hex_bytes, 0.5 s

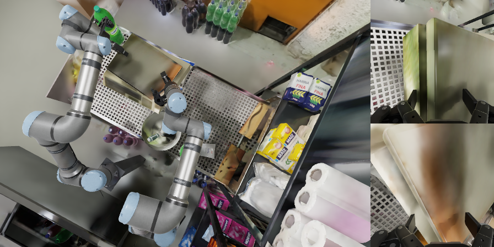R -98 1039 318, -21 81 55, -44 -58 68, 88. L -349 1044 481, 56 80 -22, 66 -59 -47, 82. Camera 1333, -1 100 8, 100 1 0

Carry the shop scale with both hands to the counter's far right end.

7BF7E57F380080080000082B82682D800800800118
